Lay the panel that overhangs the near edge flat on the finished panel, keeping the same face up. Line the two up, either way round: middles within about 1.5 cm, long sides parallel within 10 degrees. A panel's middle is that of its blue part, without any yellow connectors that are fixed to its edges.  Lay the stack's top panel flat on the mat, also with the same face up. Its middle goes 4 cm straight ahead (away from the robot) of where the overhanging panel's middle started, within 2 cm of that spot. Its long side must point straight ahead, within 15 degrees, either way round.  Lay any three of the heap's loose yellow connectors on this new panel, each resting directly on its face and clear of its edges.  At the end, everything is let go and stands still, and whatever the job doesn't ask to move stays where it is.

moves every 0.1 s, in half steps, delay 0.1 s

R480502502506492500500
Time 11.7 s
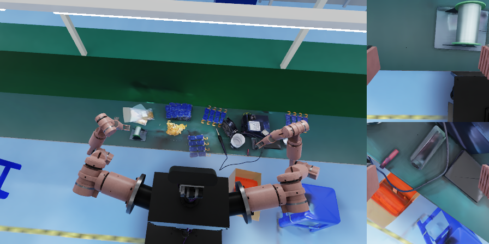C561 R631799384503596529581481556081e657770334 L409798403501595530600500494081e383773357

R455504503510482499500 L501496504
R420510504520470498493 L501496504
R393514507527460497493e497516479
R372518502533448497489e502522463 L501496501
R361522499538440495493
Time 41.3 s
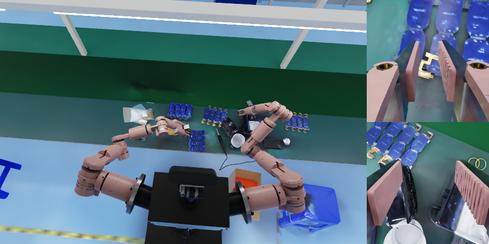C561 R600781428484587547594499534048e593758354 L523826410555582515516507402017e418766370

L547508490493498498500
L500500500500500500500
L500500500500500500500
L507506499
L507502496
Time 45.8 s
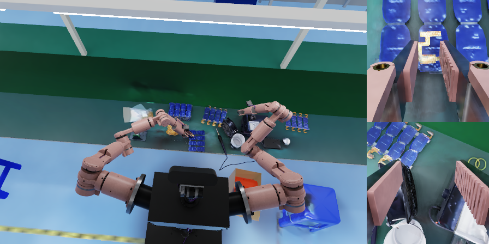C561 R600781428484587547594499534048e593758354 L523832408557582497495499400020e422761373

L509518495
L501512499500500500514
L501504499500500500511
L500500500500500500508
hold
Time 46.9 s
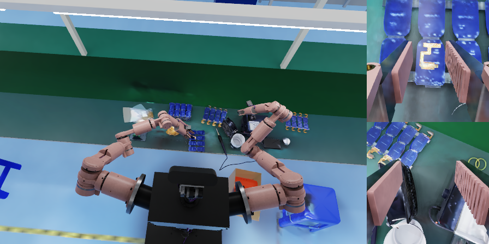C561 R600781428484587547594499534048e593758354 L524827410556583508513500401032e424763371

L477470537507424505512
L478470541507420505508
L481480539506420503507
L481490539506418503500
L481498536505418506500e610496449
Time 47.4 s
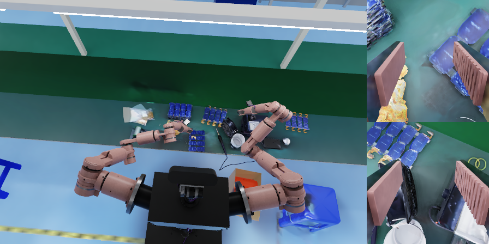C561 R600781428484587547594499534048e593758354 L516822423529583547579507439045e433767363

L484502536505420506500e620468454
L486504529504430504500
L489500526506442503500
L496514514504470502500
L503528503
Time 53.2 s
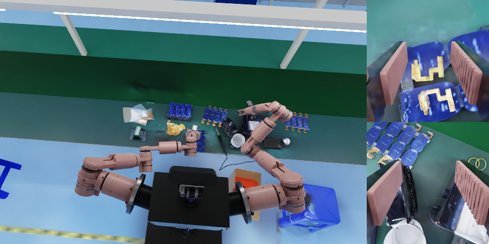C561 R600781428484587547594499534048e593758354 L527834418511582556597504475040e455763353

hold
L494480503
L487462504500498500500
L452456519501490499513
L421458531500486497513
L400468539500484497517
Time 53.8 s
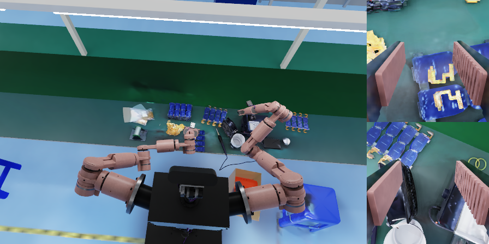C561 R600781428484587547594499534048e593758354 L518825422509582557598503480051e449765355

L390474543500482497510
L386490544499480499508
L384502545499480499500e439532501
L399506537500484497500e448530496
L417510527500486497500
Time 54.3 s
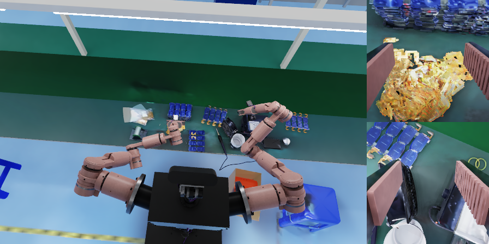C561 R600781428484587547594499534048e593758354 L490822433501582557600500497061e435772359

L455524516499492499500
L486538505
L497524500
L499506499
hold
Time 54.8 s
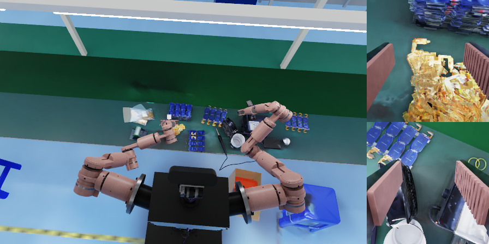C561 R600781428484587547594499534048e593758354 L484827435500583556600500500061e430775358

hold
L515516505501502510484
L529532509500504518484
L525532507501504513486
L512532505
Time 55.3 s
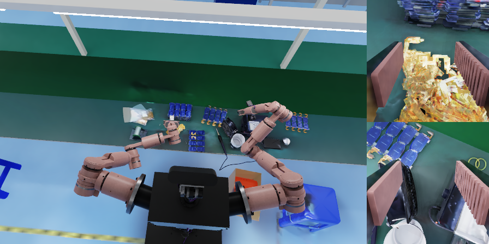C561 R600781428484587547594499534048e593758354 L488833436494582557600508498045e434772359

L503522500
L500506500
hold
hold
L500504500
L500508500
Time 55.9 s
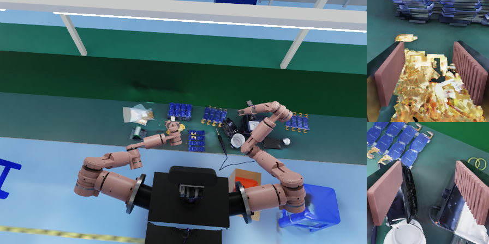C561 R600781428484587547594499534048e593758354 L488835437494582557600509498044e436772358

L501506499500500500482
L500502500500500500482
L500500500500500500489
hold
hold
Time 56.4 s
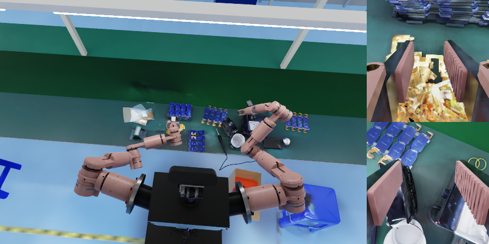C561 R600781428484587547594499534048e593758354 L488836437494582558600509498027e436772358

hold
L500490500
L500480500
L500468500
L500460500
L501474501
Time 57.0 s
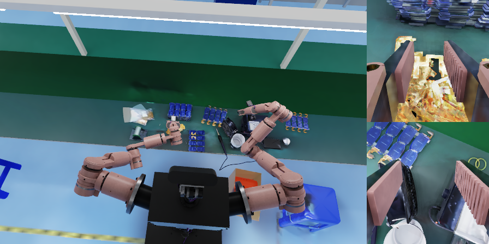C561 R600781428484587547594499534048e593758354 L488831436494582557600509498027e436771359

L501492501
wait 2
L506500495500502500500
L512500489
L521502481500506500500
L525502474499508499500
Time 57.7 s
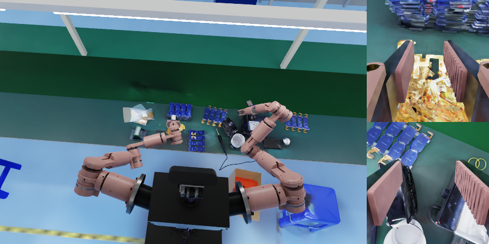C561 R600781428484587547594499534048e593758354 L490830435495582557600509497027e437771358

L534502466500508497500
L539502462500510497500
L542502460499510499500
L542502460499510499500
L543502458500512497500
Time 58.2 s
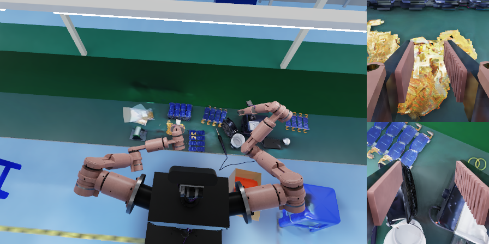C561 R600781428484587547594499534048e593758354 L500830425501582557599507488027e439773355

L543502458499510496500
L542502460499510496500
L542502460500512497500e519512470
L540502458499510499500e519512467
L543504455497510497500
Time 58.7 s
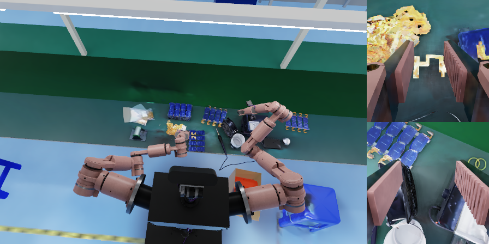C561 R600781428484587547594499534048e593758354 L511830414509582556597504478027e442776349

L543502458500510497500
L542502460500510497500
L542502460500512497500
L542502460500510497500
L534506464499508499500e517506471
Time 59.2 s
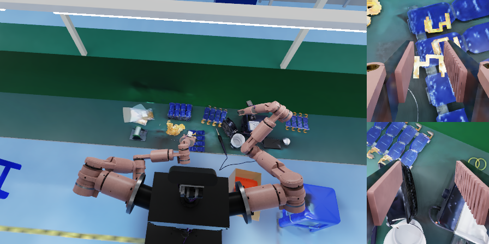C561 R600781428484587547594499534048e593758354 L522831403517582555595501468027e446777344

L530510470499508499500e513508472
L516518482
L505522493
L501512499500500500514
L500502500500500500514
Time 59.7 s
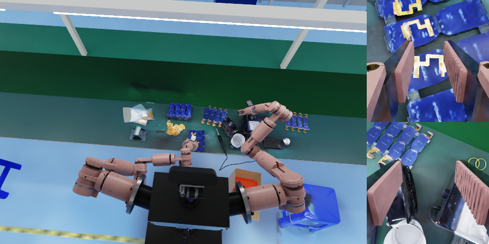C561 R600781428484587547594499534048e593758354 L526834399519582553594500465031e448778340

L500500500500500500510
hold
hold
hold
L500478500
L499458499500502500500
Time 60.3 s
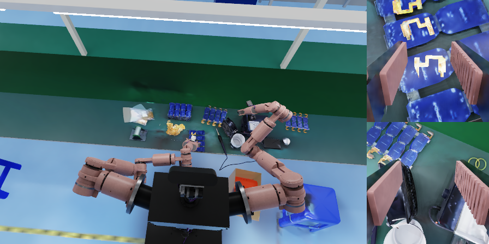C561 R600781428484587547594499534048e593758354 L525833399518583553594501466040e447778341

L500430492500516500512
L498410486500528500512
L497406484501534499521
L497410481500536497515
L498434486499528499515e492494515
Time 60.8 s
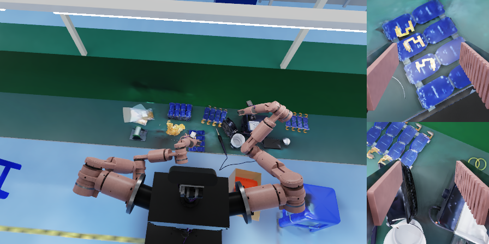C561 R600781428484587547594499534048e593758354 L526811395532582546582500443063e446777345

L499456493501518499508e500494508
L499480496500508500505
L500494500
hold
hold
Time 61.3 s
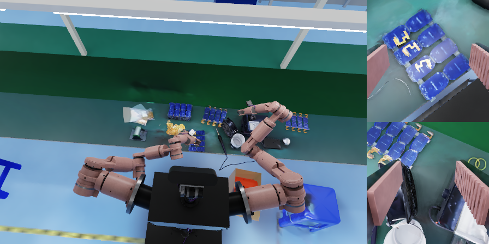C561 R600781428484587547594499534048e593758354 L526805394537582544577500436069e445775347

hold
hold
hold
hold
hold
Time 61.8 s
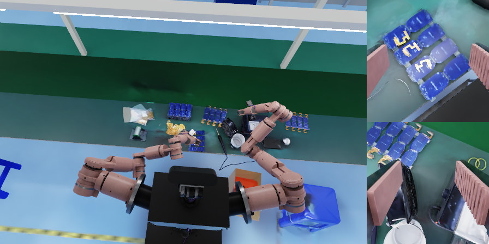C561 R600781428484587547594499534048e593758354 L526805394537582544577500436069e445775348

hold
hold
hold
hold
hold
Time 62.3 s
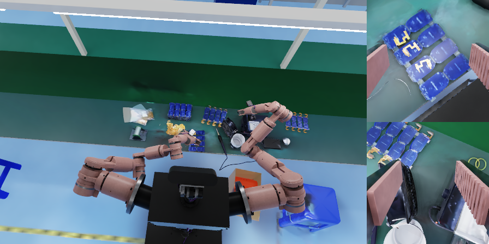C561 R600781428484587547594499534048e593758354 L526805394537582544577500436069e445775348

hold
hold
hold
hold
hold
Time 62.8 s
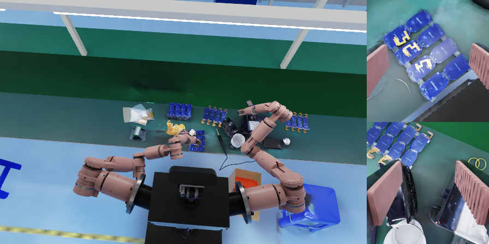C561 R600781428484587547594499534048e593758354 L526805394537582544577500436069e445775348

done
